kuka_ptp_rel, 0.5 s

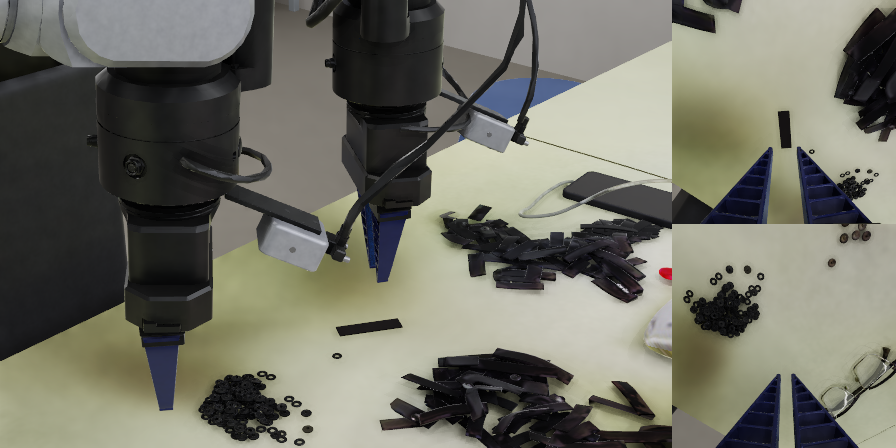R joints -64 -47 70 -104 -66 83 -66, 316 -141 73, 1 0 -100, 75 -66 1, 13. L joints -31 28 -35 -111 37 106 -18, 296 114 62, 5 1 -100, 81 -59 3, 26. Camera 829 -537 525, -60 66 -45, 74 67 0

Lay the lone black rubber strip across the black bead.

R: PTP_REL {A1 0.06, A2 -1.05, A3 0.01, A4 -0.15, A5 -0.48, A6 -0.41, A7 -1.97}
R: GRIP(14.0)
L: PTP_REL {A1 -2.08, A2 1.43, A3 -6.20, A4 6.07, A5 2.44, A6 -7.69, A7 -3.97}
L: GRIP(25.7)
